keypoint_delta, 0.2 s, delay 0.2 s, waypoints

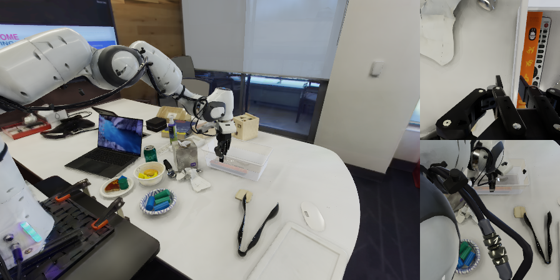R 53 543 865, -1 100 -1, 50 2 86, 27. Camera 642, -1 45 89, 100 2 0

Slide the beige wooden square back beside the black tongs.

R500456500489501484515499525
